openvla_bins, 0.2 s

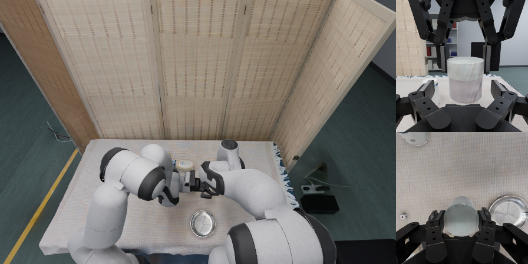R 119 271 1043, -3 68 74, -10 73 -68, 47. L 113 294 1074, 100 4 0, -2 74 -67, 85. Camera 1141, 3 -67 -74

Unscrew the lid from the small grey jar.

128 128 128 128 128 127 23 128 128 128 128 128 128 255
